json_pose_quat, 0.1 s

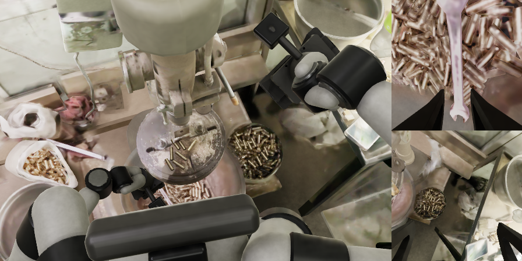R 286 -257 619, 60 -2 -80, 47 -80 37, 89. L 263 44 104, 3 -32 -95, -33 89 -31, 28. Camera -78 -10 1203, 42 -8 -91, -19 -98 0
{"right": {"position": [0.286, -0.257, 0.619], "rotation": [0.107, 0.902, 0.294, 0.298], "gripper": 0.089}, "left": {"position": [0.263, 0.044, 0.104], "rotation": [0.014, 0.168, -0.972, 0.161], "gripper": 0.028}}

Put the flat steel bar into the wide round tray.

{"left": {"position": [0.267, 0.072, 0.136], "rotation": [0.009, 0.181, -0.967, 0.178], "gripper": 0.030}}
